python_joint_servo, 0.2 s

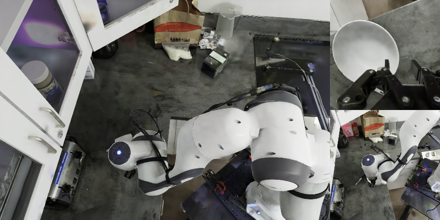R joints 36 18 4 -127 -20 141 29, 432 324 108, 8 -17 -98, -42 89 -19, 45. Camera 151 417 1152, 35 -29 -89, -64 -77 0
arm.servo_j([0.623, 0.320, 0.072, -2.212, -0.345, 2.469, 0.502])
arm.gripper.move(0.045)

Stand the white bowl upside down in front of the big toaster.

arm.servo_j([0.621, 0.327, 0.074, -2.206, -0.345, 2.468, 0.500])
arm.gripper.move(0.046)
